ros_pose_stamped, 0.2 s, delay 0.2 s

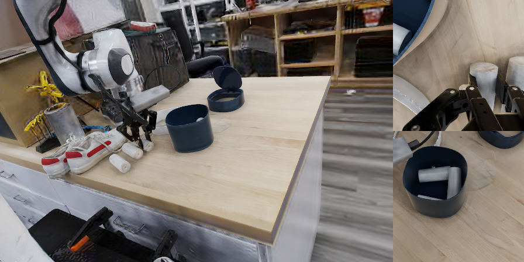R 479 169 26, 0 0 -100, -95 30 0, 28. Camera -29 -405 423, 72 52 -47, 48 -85 -20
pose: {position: {x: 0.4786, y: 0.1691, z: 0.0258}, orientation: {x: 0.591, y: -0.807, z: -0.002, w: 0.001}}
gripper: {position: 0.0278}

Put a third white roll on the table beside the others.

pose: {position: {x: 0.4874, y: 0.1699, z: 0.0273}, orientation: {x: 0.591, y: -0.807, z: 0.000, w: 0.001}}
gripper: {position: 0.0000}
